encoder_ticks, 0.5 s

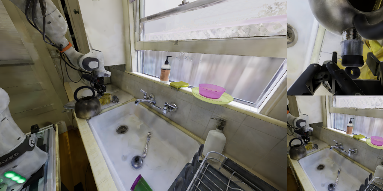R joints 38 12 -2 -132 15 144 6, 417 326 140, -9 13 -99, -27 95 15, 55. Camera 238 -462 500, 58 67 -46, 76 -65 1
2476,2190,2023,550,2218,3692,2121,55

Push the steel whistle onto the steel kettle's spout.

2480,2108,2006,580,2116,3549,2164,54
